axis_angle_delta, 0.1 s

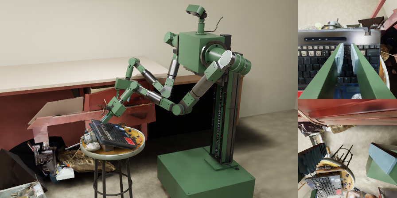R 394 -398 128, 28 1 -96, -96 -3 -28, 86. L 600 -57 128, 69 1 -72, 5 -100 3, 15. Camera 938 1681 909, -32 -88 -34, -94 34 0

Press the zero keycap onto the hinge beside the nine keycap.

right position: 0.0 0.0 0.0; rotation: -0.04 -0.07 1.00 0.1
left position: 0.1 0.0 -0.2; rotation: -0.22 -0.87 -0.44 0.4; gripper: 0.0
